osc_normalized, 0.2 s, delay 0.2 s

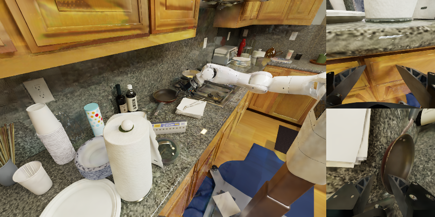R 757 -177 31, 61 21 -76, 70 31 64, 32. L 432 567 -83, 87 -22 -45, -25 -97 -2, 78. Camera 290 682 580, 48 -67 -57, -81 -58 0

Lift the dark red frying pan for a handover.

[0.001, -0.003, 0.002, 0.007, 0.001, -0.007, 0.20, 0.000, 0.000, 0.000, 0.003, -0.005, 0.006, -1.00]
